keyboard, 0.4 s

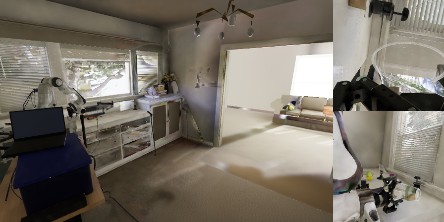R -1331 508 2179, -83 -1 56, -8 -99 -14, 88. Camera 601, 0 25 97, 100 0 0

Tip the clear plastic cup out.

> f1 w1 i6 l3
